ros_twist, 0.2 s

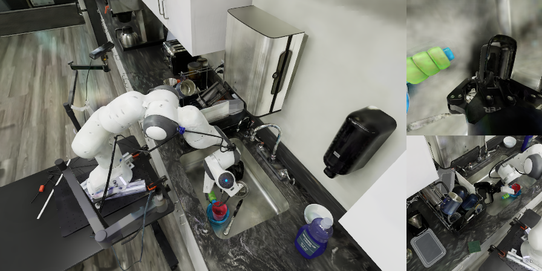R 507 -230 42, 34 46 -82, 52 63 57, 36. Camera 8 -813 1172, 37 59 -71, 85 -53 0

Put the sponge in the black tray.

twist: {linear: {x: 0.000, y: 0.000, z: 0.000}, angular: {x: 0.00, y: 0.00, z: 0.00}}
gripper: {position: 0.036}
